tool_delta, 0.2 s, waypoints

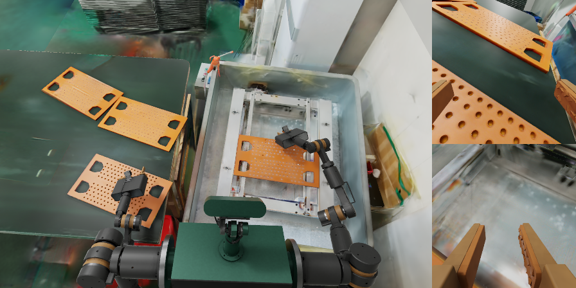R 379 1223 828, -25 64 73, 92 -7 38, 23. L -366 1147 551, 2 35 94, 95 -30 9, 72. Camera 1237, 1 85 52, 100 -1 0

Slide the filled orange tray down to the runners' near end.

R481506515501500500498 L499500500500500500500
